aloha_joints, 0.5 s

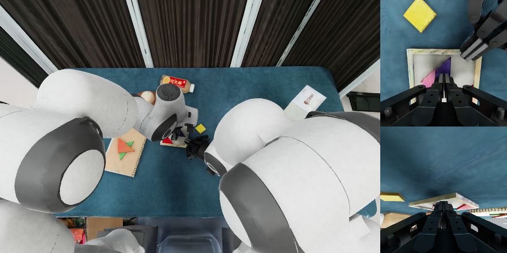R joints 37 21 -10 -150 155 132 -37, 413 10 28, 55 61 -57, -75 67 0, 1. L joints -4 21 -16 -139 17 160 16, 457 60 28, 3 -1 -100, -100 9 -3, 1. Camera 111 -9 867, 41 2 -91, 2 -100 -1
[-0.072, 0.374, -0.274, -2.418, 0.290, 2.792, 0.274, 0.02, 0.647, 0.367, -0.172, -2.618, 2.698, 2.302, -0.639, 0.02]

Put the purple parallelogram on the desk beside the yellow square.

[-0.049, 0.370, -0.287, -2.427, 0.280, 2.765, 0.316, 0.00, 0.649, 0.428, -0.170, -2.602, 2.706, 2.313, -0.645, 0.00]
